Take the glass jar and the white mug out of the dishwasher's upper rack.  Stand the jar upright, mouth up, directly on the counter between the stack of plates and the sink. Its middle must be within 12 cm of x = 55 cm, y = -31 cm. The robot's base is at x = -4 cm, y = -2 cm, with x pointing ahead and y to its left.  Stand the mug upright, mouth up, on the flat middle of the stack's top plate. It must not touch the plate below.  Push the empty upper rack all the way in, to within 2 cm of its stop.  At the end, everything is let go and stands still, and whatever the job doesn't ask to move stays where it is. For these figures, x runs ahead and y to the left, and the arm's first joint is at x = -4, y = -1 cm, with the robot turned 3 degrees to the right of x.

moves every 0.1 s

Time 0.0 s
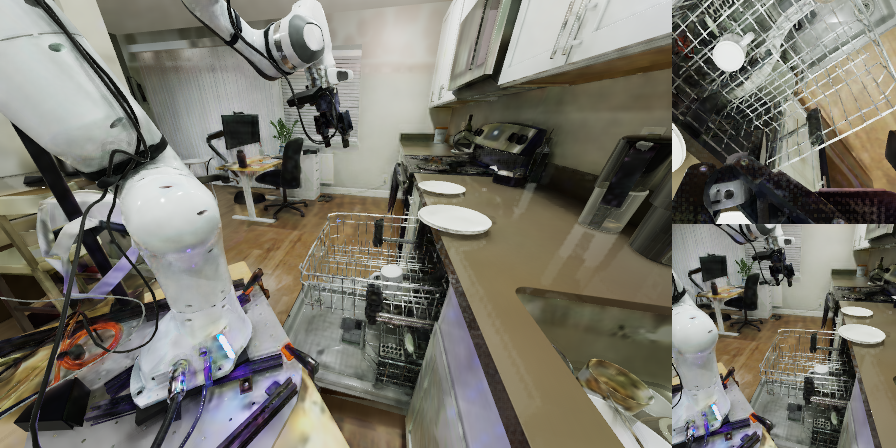C526 R508525435522597511435507576088e427451328

R507520496493484499500
R513540492485469498500
R520558489479456496500
R524568489477450496500
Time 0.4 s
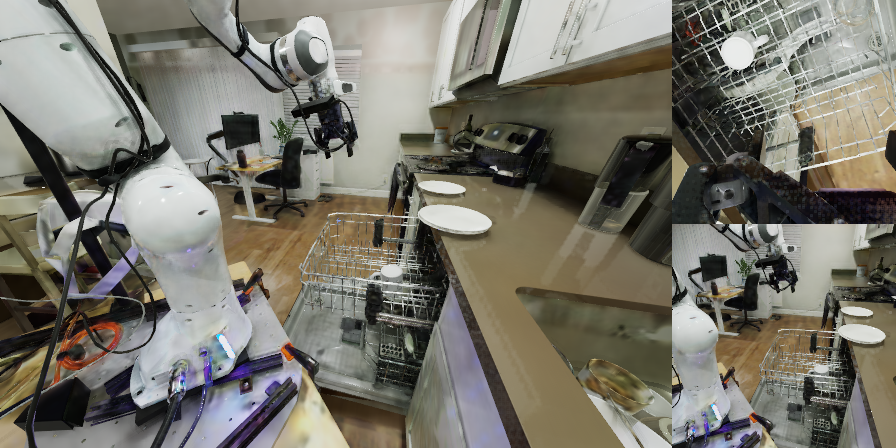C526 R511535432522597503417517553088e431450331

R526570490476447496500
R525569490475446496500
R525567490475446496500
R524566491475446496500
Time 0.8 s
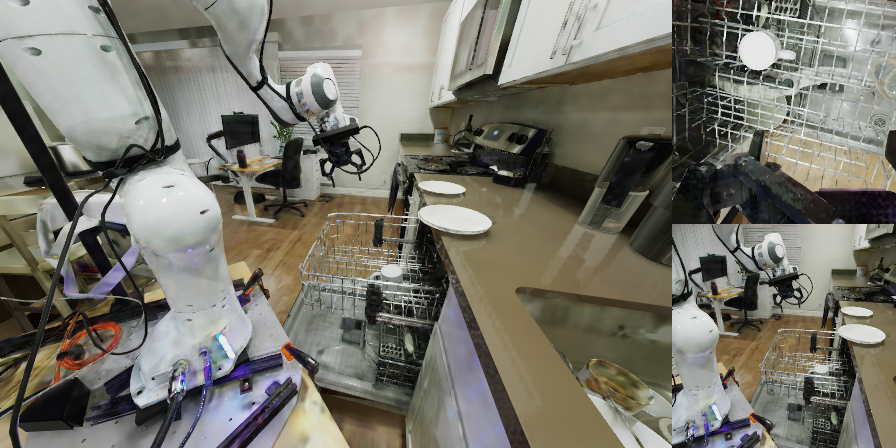C526 R518557428528596492404528498088e440450339

R524565491475446497500
R524565491475446497500
R525565491475446497500
R526566491476446497500
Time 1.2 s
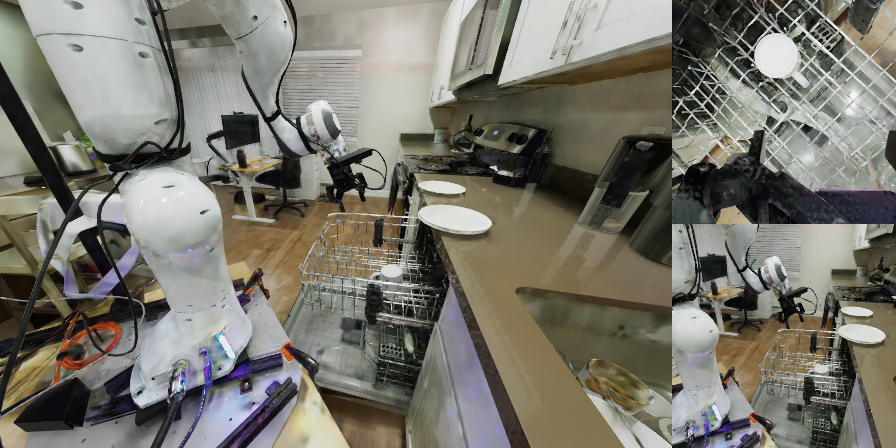C526 R524576425538591485422523442088e450453348

R526566491476447497500
R527566491477449498500
R530563491480457498500
R533560492484464499500
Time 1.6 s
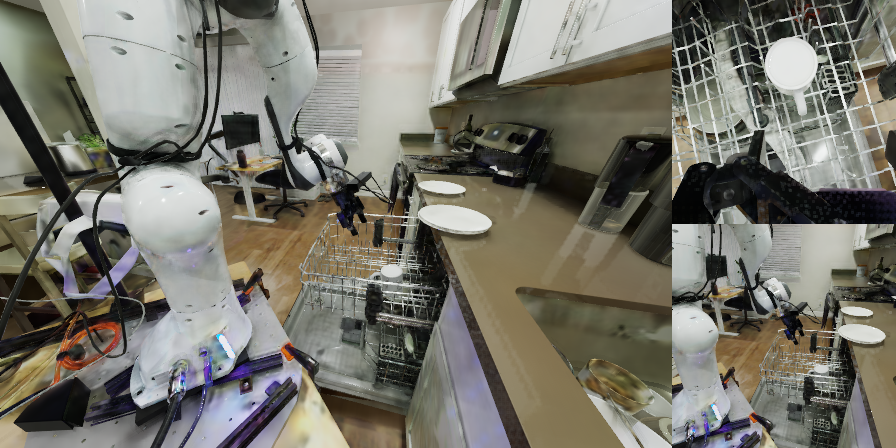C526 R531596421549586485459507409088e462458356

R539555494489475500500
R545551497494483500500
R549548499497490500500
R551548499499495500500
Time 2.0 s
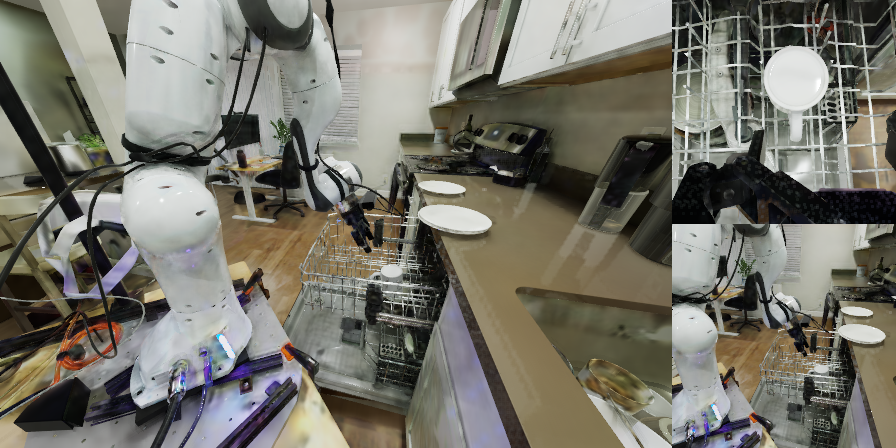C526 R542611416551585486476499403088e474465363

R538535502
R525522506
R513510509
R508501510503499499500
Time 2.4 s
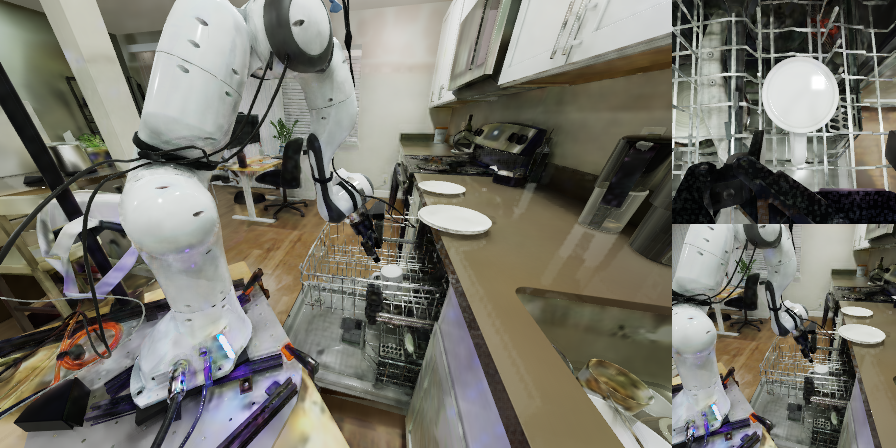C526 R549618416550585486477497403088e481471366

R506497508503499499500
R505497506
R504498504
R502499501
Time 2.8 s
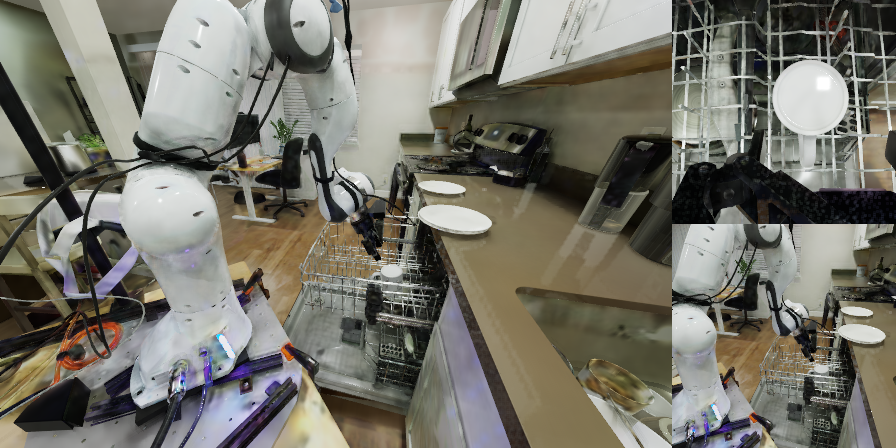C526 R550618418551585488478500403088e481471366

hold
hold
hold
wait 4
R510514497
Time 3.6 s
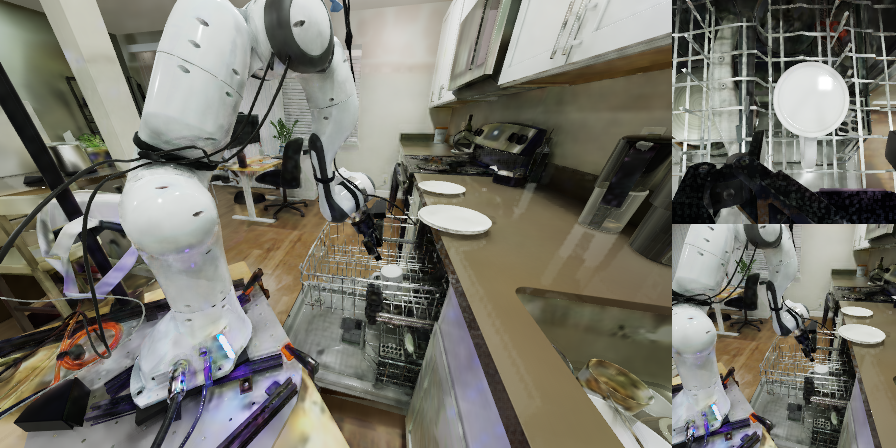C526 R550618417551585488477500403088e482472367

R520529493
R526538493
R528543494
R525541498
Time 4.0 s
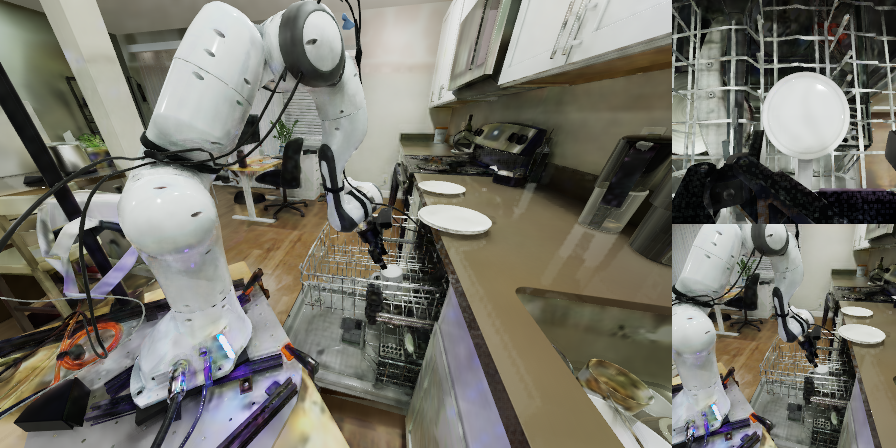C526 R555625414551585488478500403088e486476368

R522535502
R518529504
R516523505
R515520504
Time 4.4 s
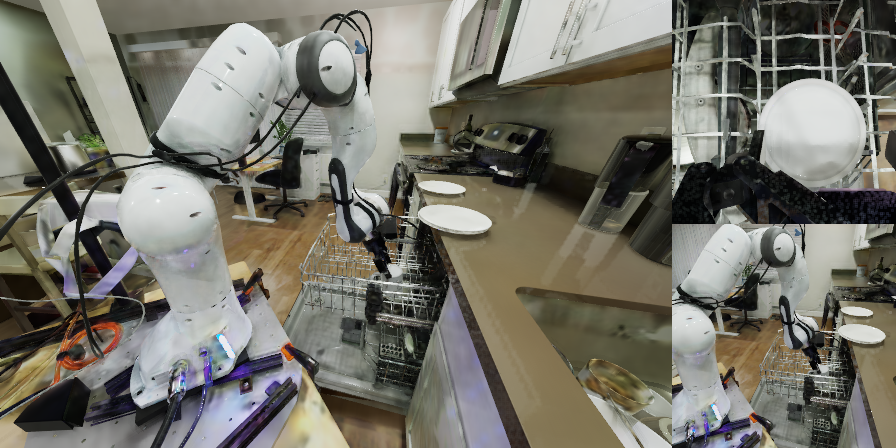C526 R560635413551585488477499403088e492484371

R515519503
R513517502
R510520500
R505520499
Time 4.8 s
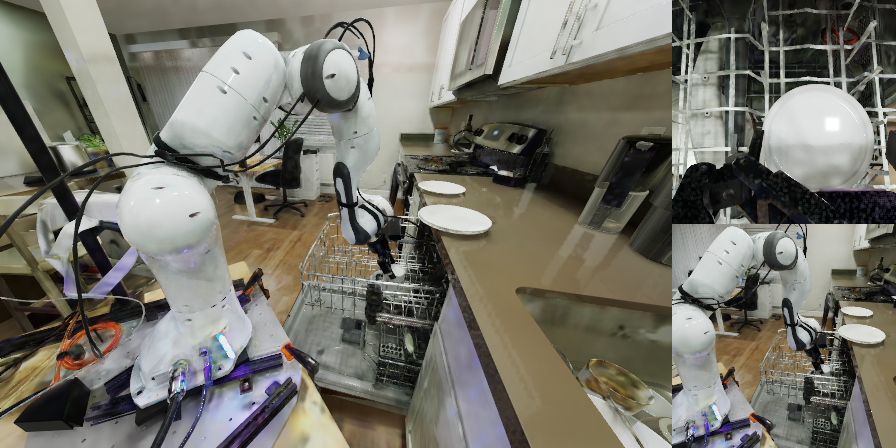C526 R564636414552585489478501403089e494486372

R502520498
R501516498
R502509500
R502503501
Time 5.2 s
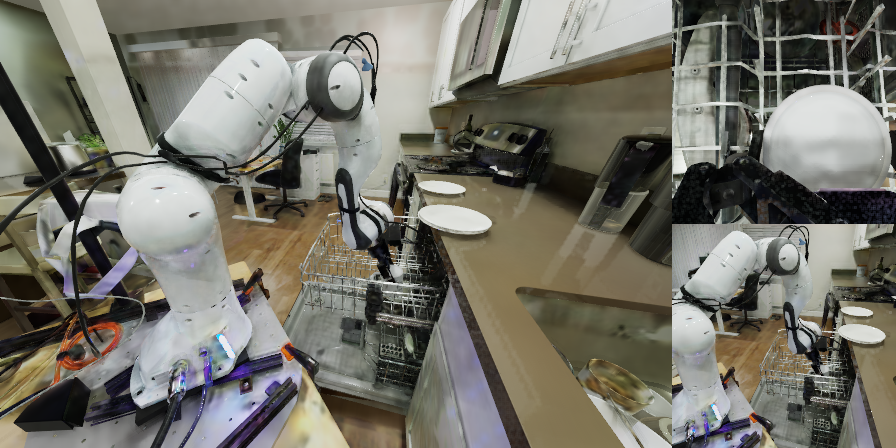C526 R564641413551585488478500403089e495490373

R502499501
R501497501
R501496501
R500497501
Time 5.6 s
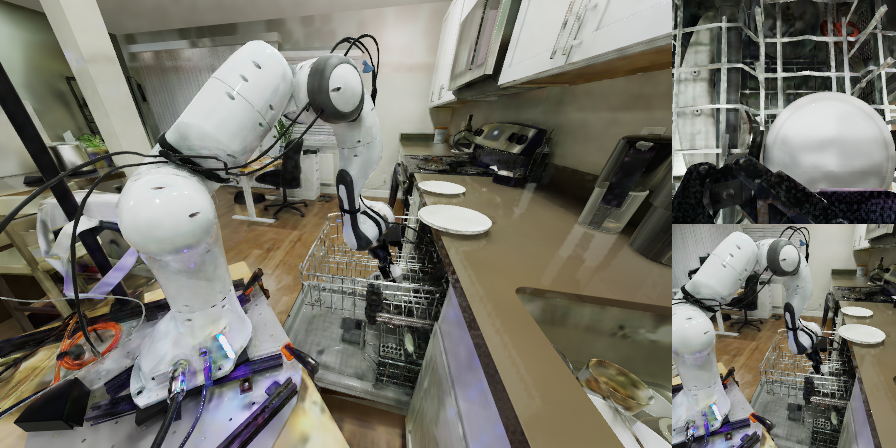C526 R565641413551585488477500403089e496490373

R499497500
R499497500
R499497500
R499497500
R499497500
R499497500
R499498500
R498498499
R498499499
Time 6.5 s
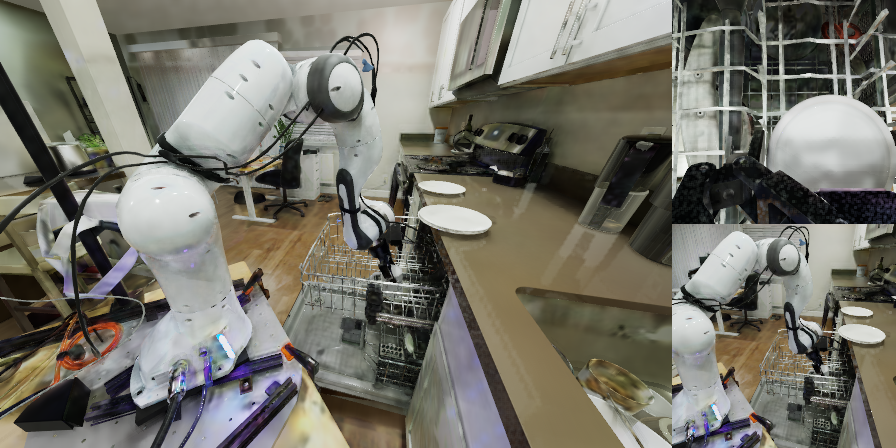C526 R565640414551585488477500403089e496490373

R498500499
R497500499
R498500499
R498500499
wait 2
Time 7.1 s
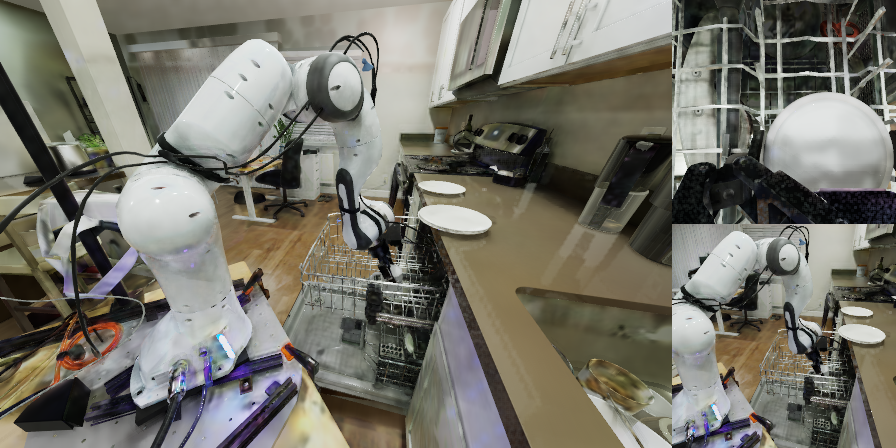C526 R565640413551585488477500403089e495490373

hold
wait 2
R500500500499500499460
R500500500499500499460
R500500500499500499460
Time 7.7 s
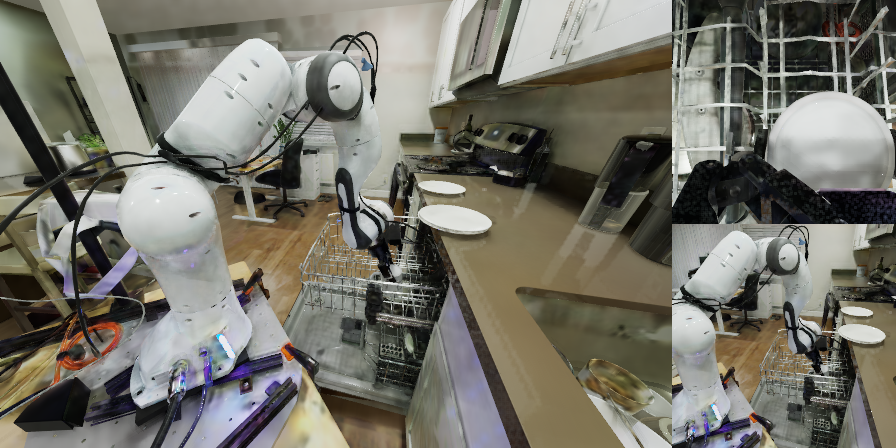C526 R564640414551585489478500402083e495490373

R501501497499501500460
R501501498499501500460
R501501498500501500460
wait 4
R499486500
R497470501
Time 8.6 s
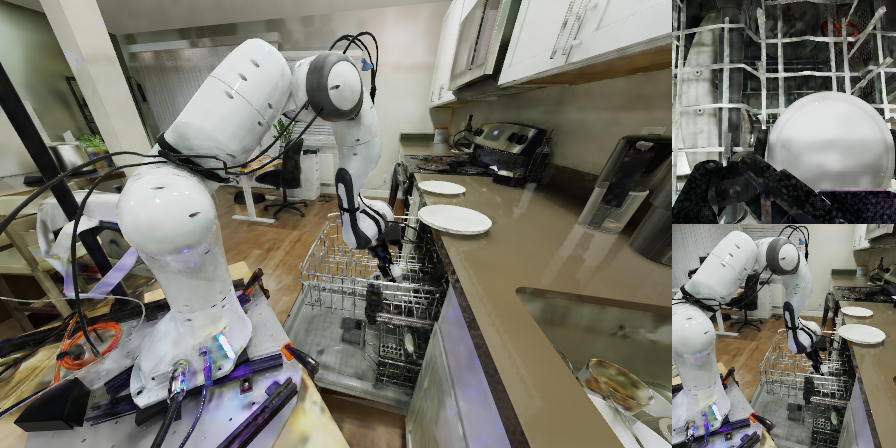C526 R564640414551585488477500403083e494488373

R488446502
R480423505
R474405504499502499490
R470396502499506499490
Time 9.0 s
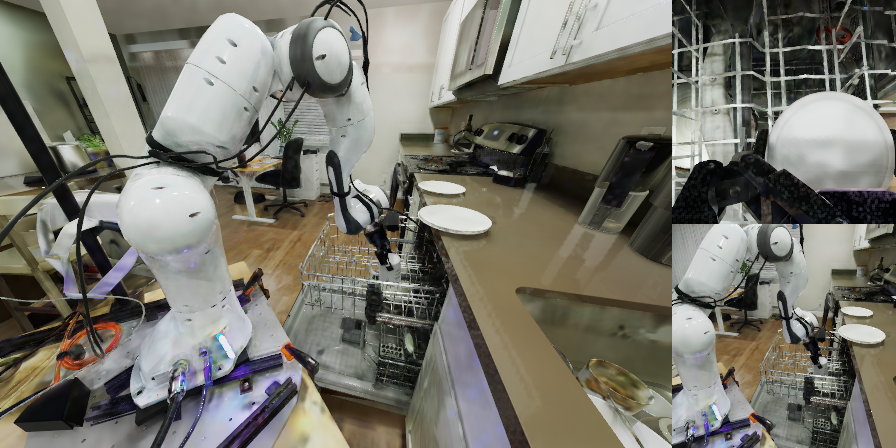C526 R561627416550586487474501403083e490480369

R471391493499521500490
R474390487500534502490
R479392481501544503490
R483396479502549503490
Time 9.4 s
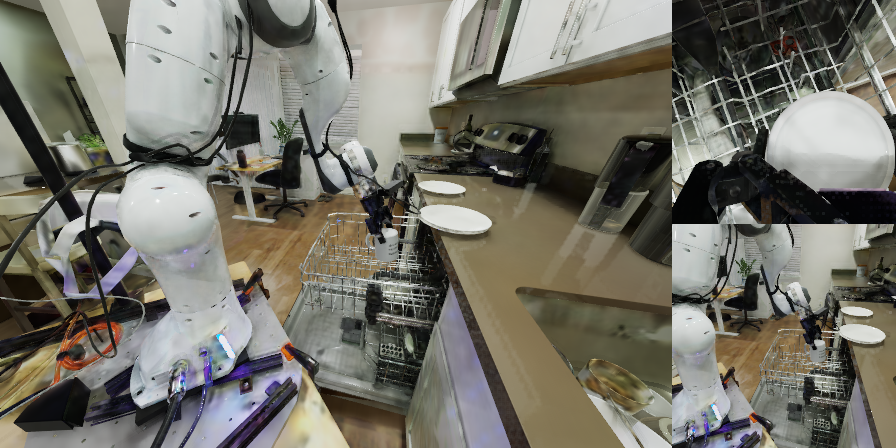C526 R554598413543586472445500416083e474464361

R489405472503552502490
R496413470504555501490
R503424463505557500490
R509432458506558500490
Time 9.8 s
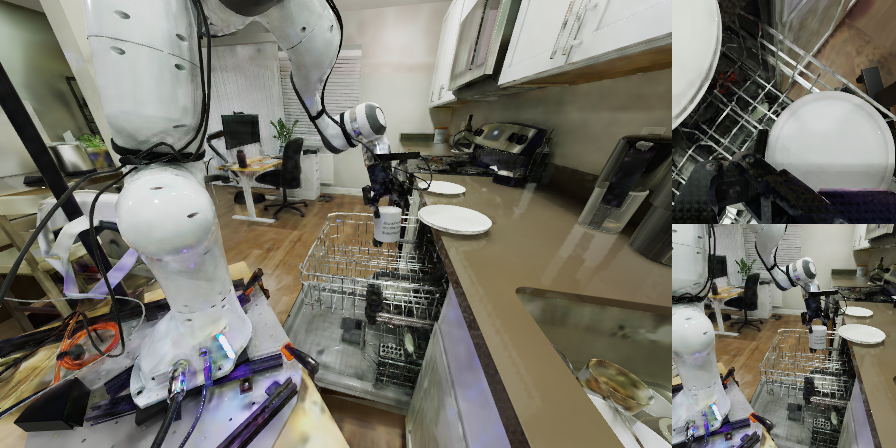C526 R549572402520587455409499459083e465457354

R513438454506558499490
R515440452506558499490
R519445452505557499490
R522450453505556498490
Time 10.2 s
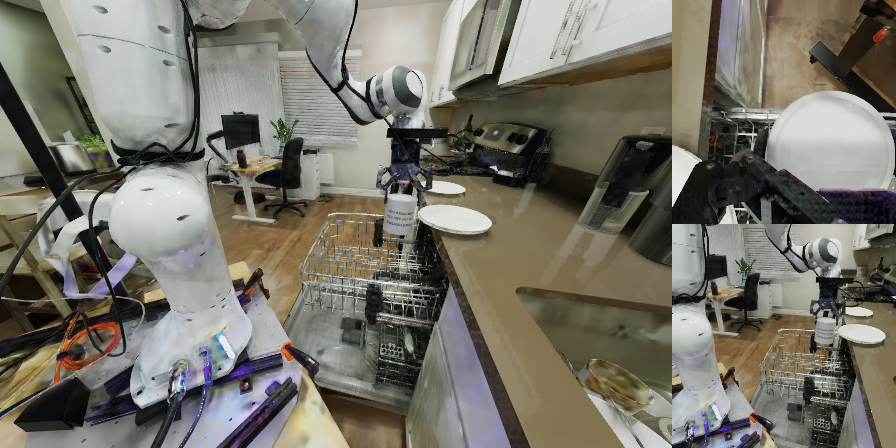C526 R552555383489589456403500525083e466456348

R530461455505554497490
R537471455504552497490
R546483456504550497490
R553492456503549497490
